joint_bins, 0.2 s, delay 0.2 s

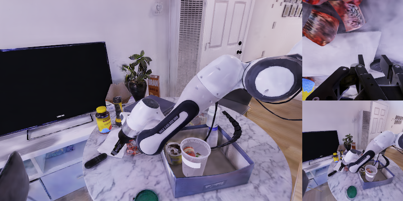R joints 14 72 12 -67 -11 174 -7, 784 348 35, 47 31 -83, -52 85 2, 33. Camera 238 598 591, 66 -61 -45, -69 -72 -3

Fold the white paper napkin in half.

129 134 129 137 128 125 127 97
